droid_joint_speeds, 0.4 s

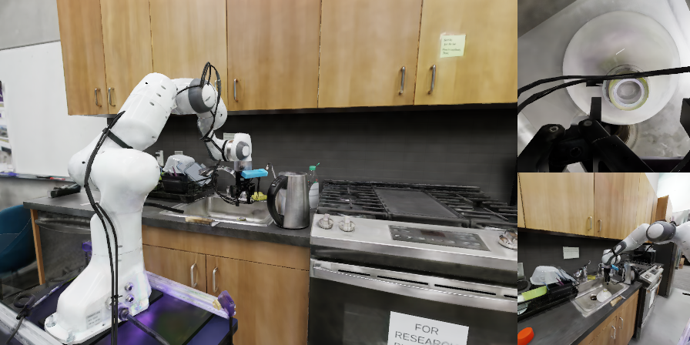R joints 0 35 4 -96 -4 131 -63, 678 40 167, 0 -1 -100, -93 37 0, 65. Camera -374 -591 501, 88 45 -14, 46 -89 0

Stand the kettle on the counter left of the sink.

[0.29, -0.28, -0.24, -0.10, -0.60, -0.63, 0.28, 0.33]
